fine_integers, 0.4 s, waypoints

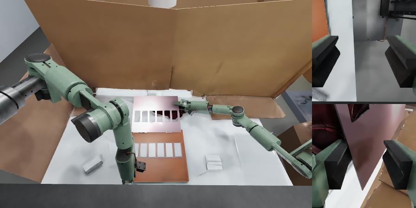R 673 -136 61, 41 81 -41, -5 47 88, 36. L 214 86 191, -31 -1 -95, -95 -1 31, 50. Base. Head 0 52. Camera 106 -1 792, 62 0 -78, 1 -100 0
67321,-13590,6061,2524,23444,14217,3629,21425,8577,19061,20620,-20400,-3146,4988,0,0,0,0,8996

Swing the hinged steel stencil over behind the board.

68043,-13408,5216,4036,23634,14488,3778,21332,8671,19383,20617,-20372,-3191,5092,-1,-1,4,0,8976
